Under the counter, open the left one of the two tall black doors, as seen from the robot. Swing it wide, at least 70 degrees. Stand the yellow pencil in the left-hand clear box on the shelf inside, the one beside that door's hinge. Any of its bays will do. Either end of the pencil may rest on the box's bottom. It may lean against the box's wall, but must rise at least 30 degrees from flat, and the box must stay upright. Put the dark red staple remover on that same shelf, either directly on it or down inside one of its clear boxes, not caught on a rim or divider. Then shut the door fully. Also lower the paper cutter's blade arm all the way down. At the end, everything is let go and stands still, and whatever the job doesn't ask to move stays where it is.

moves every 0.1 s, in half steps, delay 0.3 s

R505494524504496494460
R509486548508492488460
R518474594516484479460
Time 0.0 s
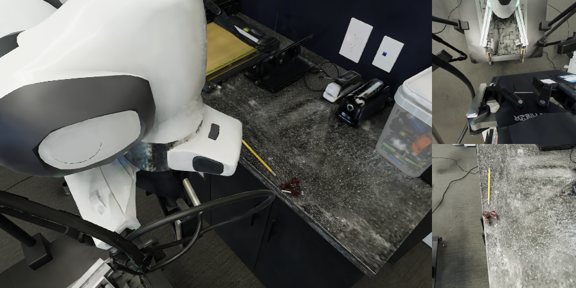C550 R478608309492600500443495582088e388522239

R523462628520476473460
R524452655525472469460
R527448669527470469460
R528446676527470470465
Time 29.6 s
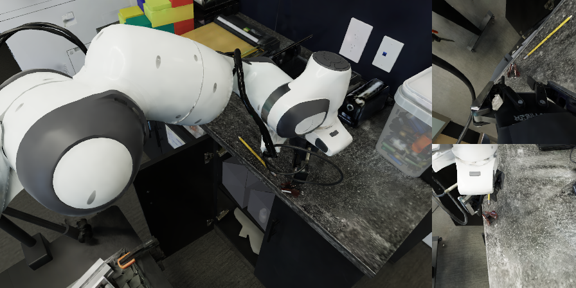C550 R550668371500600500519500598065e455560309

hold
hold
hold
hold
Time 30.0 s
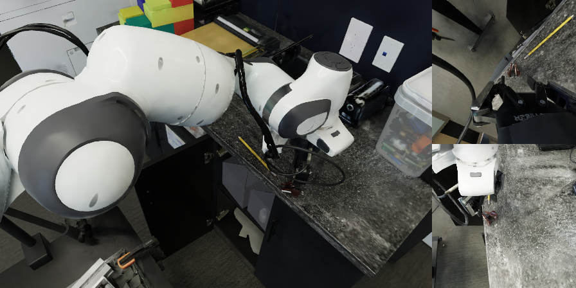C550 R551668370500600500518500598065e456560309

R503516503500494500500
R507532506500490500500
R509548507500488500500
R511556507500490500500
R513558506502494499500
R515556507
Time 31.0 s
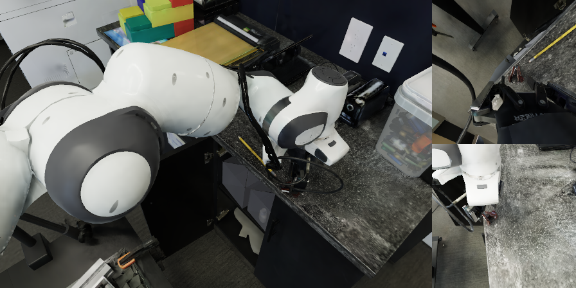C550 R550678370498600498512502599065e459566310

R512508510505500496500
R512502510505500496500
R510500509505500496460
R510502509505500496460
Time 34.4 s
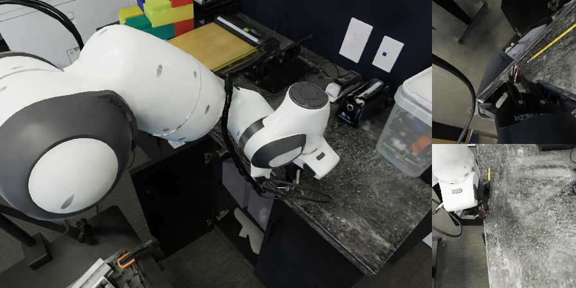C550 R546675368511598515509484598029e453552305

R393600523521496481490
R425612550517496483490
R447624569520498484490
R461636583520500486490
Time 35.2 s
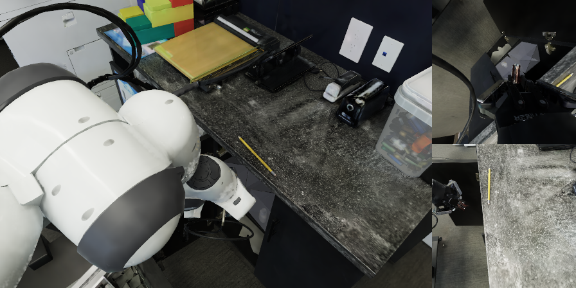C550 R513702375526588539500459591029e466562298

R539594626524502485490e484666555
R547578630522504483490
R551568628520504484490
R544552618516504485490
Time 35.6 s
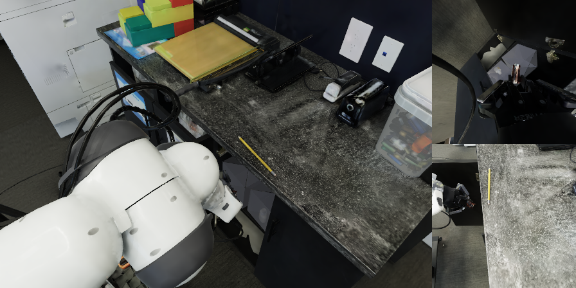C550 R510720389531582548495451587029e473587303

R538540607512504487490
R535530598509504490490
R532522595506506493490
R528516592505506496490
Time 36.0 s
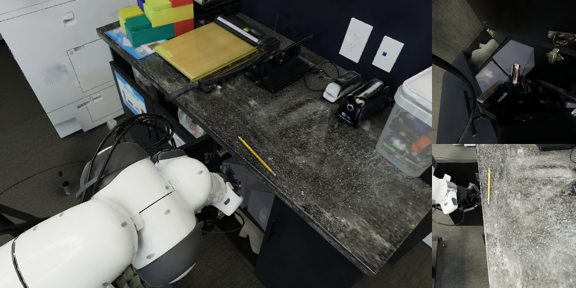C550 R515729404537576554494444583029e469605310

R524508591505506496490
R516502575505504496490
R510498556505502496490
R506496538
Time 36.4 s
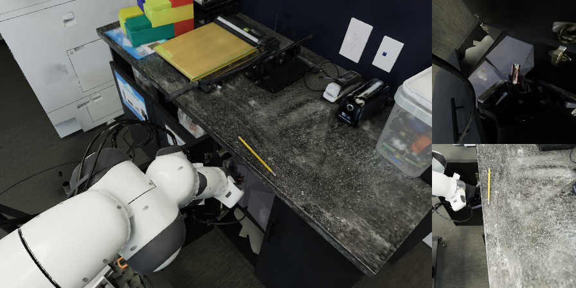C550 R519733413540574554496443582029e460614316

R505498526
R506498521
R503496520
R499494520
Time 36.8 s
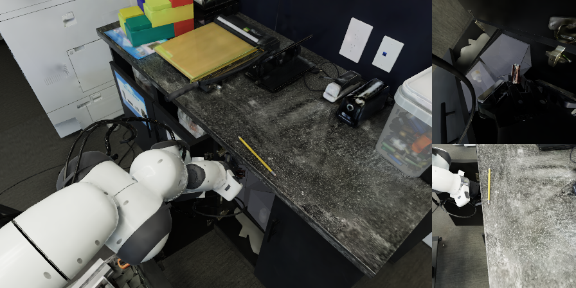C550 R520734419543573554496442581029e453619320

R495496515
R494500507
R496502500
R500504496
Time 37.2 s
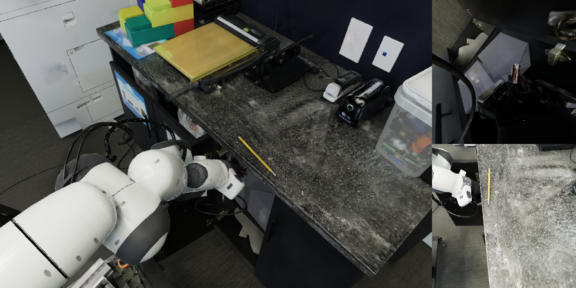C550 R521733421543572555496441581029e452621321

R502502495
R503500497
hold
hold
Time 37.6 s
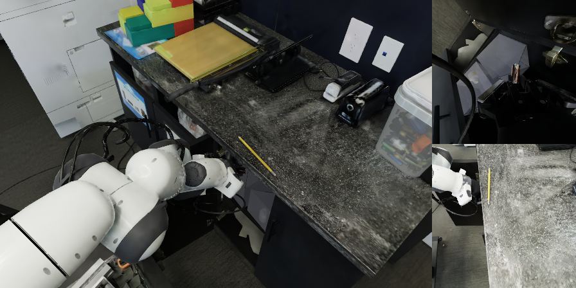C550 R520733422543572555495441581029e451621321

hold
R504504509507504506490
R508510521511510513490
R511514528514514514490
R513518534516516513490
R508520533514512508490
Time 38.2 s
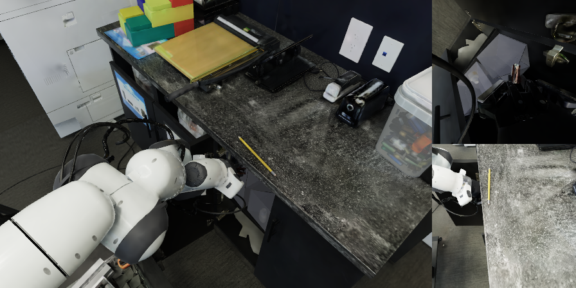C550 R521734422542572555496441581029e451621321

R503522531510506503490
R500518522508502499490
R500512513
R501510504
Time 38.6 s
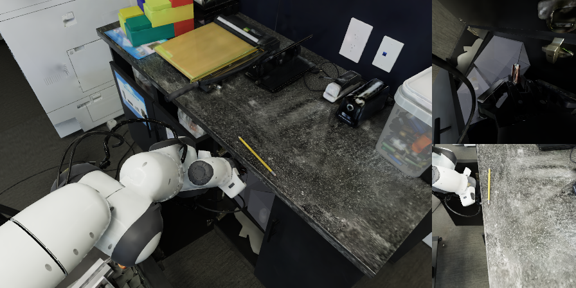C550 R523736425540573556508437577029e447628321

R506504500
R507500502501500497524
R507500502500500496524
R504502499499498498524
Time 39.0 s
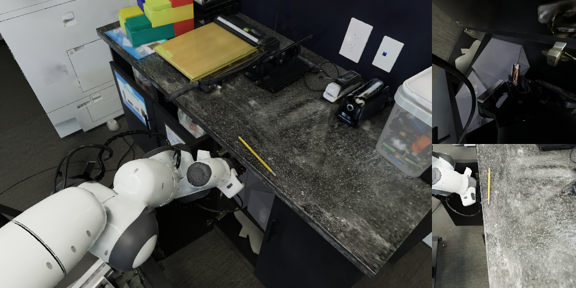C550 R522738427540571557509435575029e444633320

R497506499499498498516
R496508495498500501507e496506500
R500502496
hold
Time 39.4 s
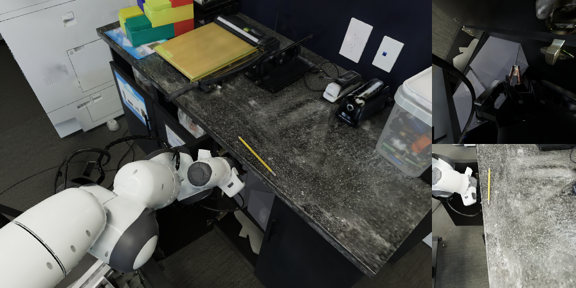C550 R523737428541571558508434575049e444634319

hold
hold
hold
hold
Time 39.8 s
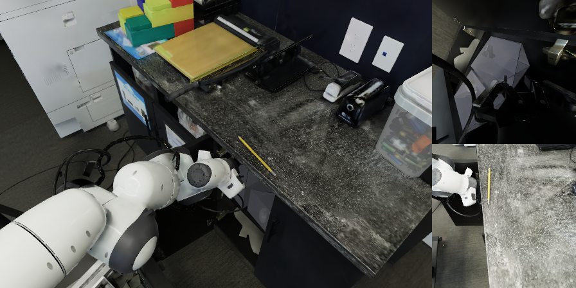C550 R523738427541571557509434575053e444634319

hold
hold
hold
hold
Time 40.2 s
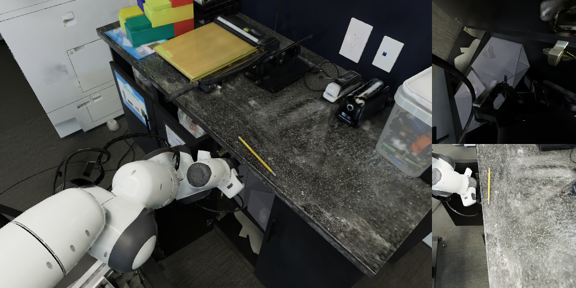C550 R523738427541571557508435575053e444634320

hold
R492502486
R483504472
R479502455499498498491
R476496447497496497491
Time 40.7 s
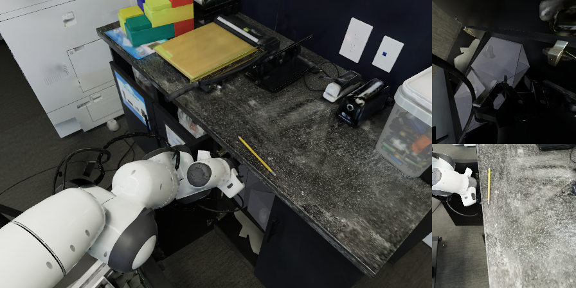C550 R522738427541571557508435575053e444634319

R472480436489486493494
R468466427484476491500
R467450418481470488500
R465438413478466487500e587346476
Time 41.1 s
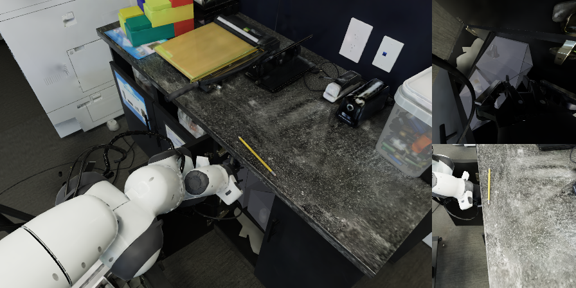C550 R522740421542570557507434575043e449631318

R459428409476462488500e573338479
R455424404474460488500
R448412391468458489500
R444398380463454488500
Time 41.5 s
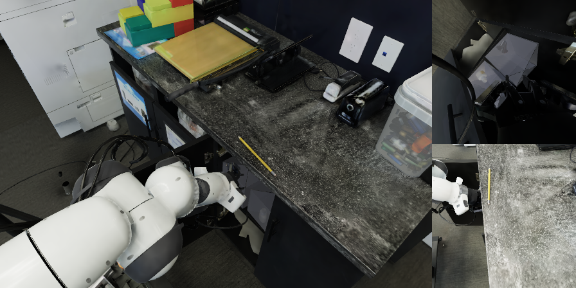C550 R521737412541572556493442581044e460619315

R440378375460456491500
R438362374460460496500
R442344381467482508500
R449330387474502521500
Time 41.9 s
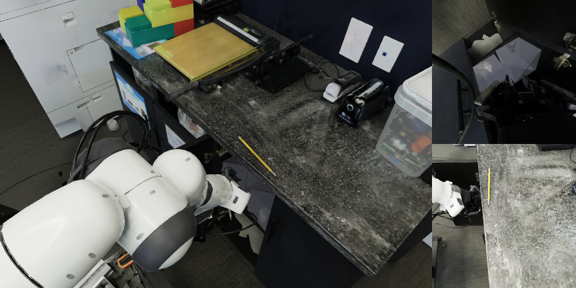C550 R519729400536577552472456585044e466600313

R460318400483530534500
R467310412491552544500
R481308426498568552500
R491310437504576556500
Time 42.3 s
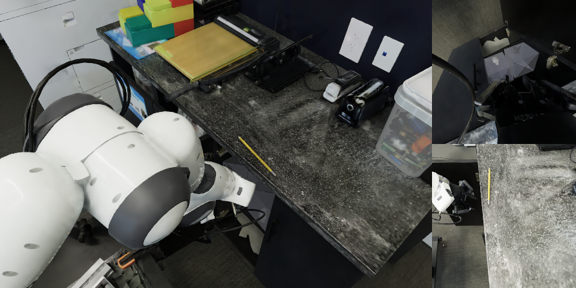C550 R517710387531585543467467588044e463573309

R516324451509580565500
R539340462514580572500
R558384478518576581500
R573424496522572588500
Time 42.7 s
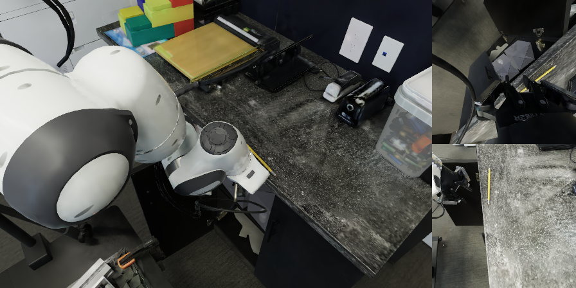C550 R519684380521591535505463593044e453549301

R574484515523564594500
R573530530523558596500
R566566544521548590500
R558584551520542582500
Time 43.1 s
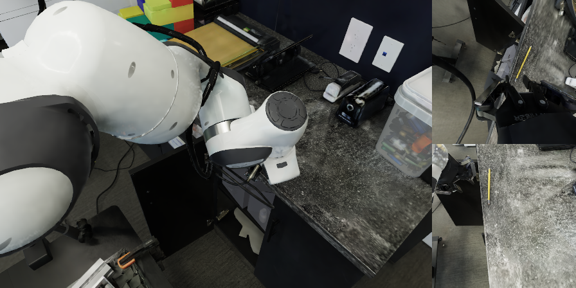C550 R527663378496591541552467579044e452541292

R547576546514532565500
R538560539509526552500
R528536528505518535500
R519516521500512522500
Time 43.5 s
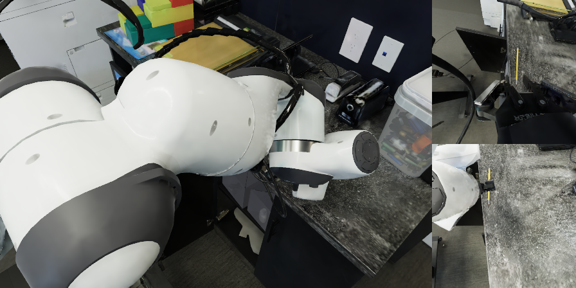C550 R535668381469577556578487561044e467554291

R511506511498508511500
R506500504495508508500
R502502499495508508500
R502506495495506508500
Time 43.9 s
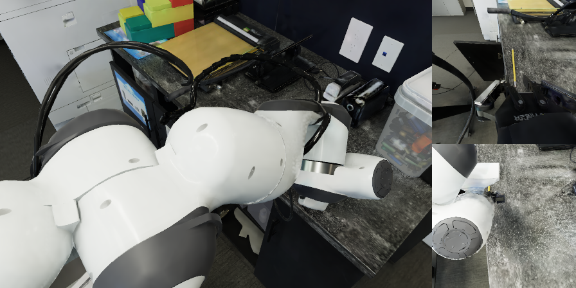C550 R538674385462568562583496556044e474567291

R499508492494504507500
R501508491495502504500
R499508492
R500504494
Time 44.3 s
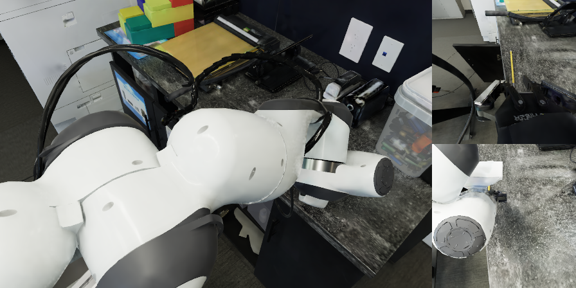C550 R539673386461568563584498554044e475568291

R499502496
hold
hold
hold
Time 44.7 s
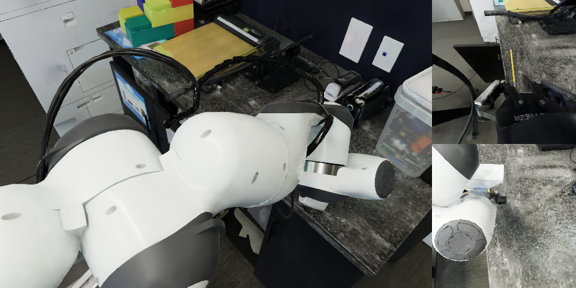C550 R539674385461568562585500553044e475569291

hold
hold
R497514510500500500486
R494530519500498500486
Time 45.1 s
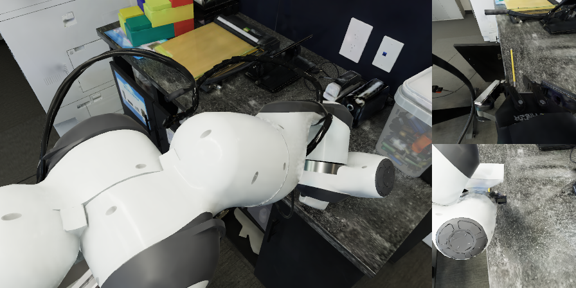C550 R539674385461568562585500553044e475569291

R491542527500498500489
R492552531
R497548527
R501544521
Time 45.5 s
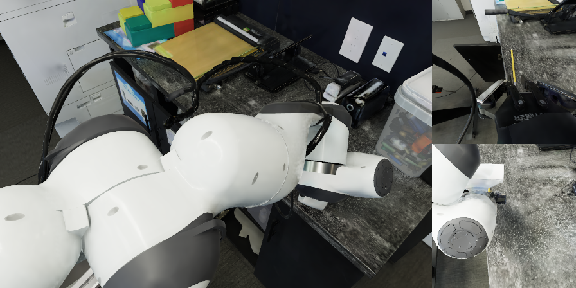C550 R538676386460568561584501554031e476570291

R508538516
R509534512
R511534511500502494500
R511534511500502494500
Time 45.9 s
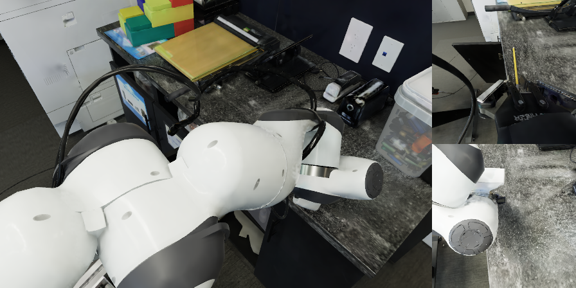C550 R536682389458567561584502555030e477575293

R511528511500502494500
R510520509499500492500
R510514509499500492470
R510508509499500492470
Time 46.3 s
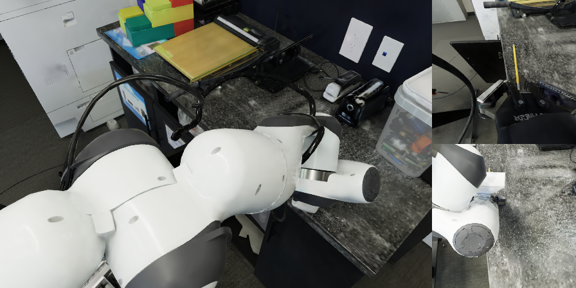C550 R536685389458567561584503555030e477578294

R508508510500502494473
R507510508500502494482
R505510507500502494491
R504510505500500496494
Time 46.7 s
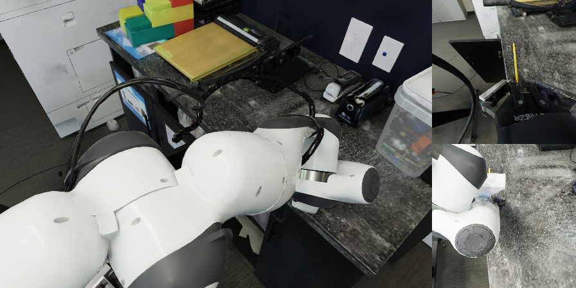C550 R536686389458567561584503555013e477579294

R501510502501500497494
R499510498501500497494
R499510498
R499510498
